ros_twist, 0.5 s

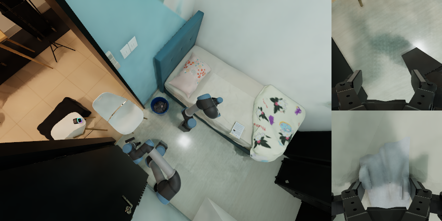R -10 -697 467, 0 0 -100, -77 -64 0, 59. L 233 403 757, 0 0 -100, -29 -96 0, 66. Camera 113 84 1964, 17 -15 -97, -65 -76 1

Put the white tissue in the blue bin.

right_twist: {linear: {x: 0.001, y: 0.001, z: 0.042}, angular: {x: 0.00, y: 0.01, z: 0.00}}
right_gripper: {position: 0.035}
left_twist: {linear: {x: 0.000, y: 0.000, z: -0.001}, angular: {x: 0.00, y: 0.00, z: 0.00}}
left_gripper: {position: 0.066}
